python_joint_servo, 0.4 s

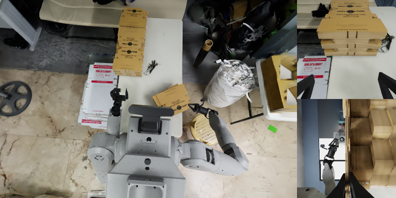R joints 16 -55 19 83 -93 -47 59, 392 -321 125, 34 94 0, 0 0 -100, 6. L joints -30 3 3 -125 4 26 0, 452 248 206, 93 1 -36, 1 -100 0, 90. Camera -5 6 1470, 30 1 -95, 8 -100 1
right.servo_j([0.278, -0.967, 0.325, 1.454, -1.617, -0.824, 1.027])
right.gripper.move(0.006)
left.servo_j([-0.524, 0.060, 0.044, -2.182, 0.078, 0.455, -0.005])
left.gripper.move(0.090)

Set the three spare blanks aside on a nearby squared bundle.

right.servo_j([0.290, -0.980, 0.314, 1.476, -1.636, -0.826, 1.007])
right.gripper.move(0.000)
left.servo_j([-0.527, 0.061, 0.046, -2.179, 0.079, 0.449, -0.003])
left.gripper.move(0.089)
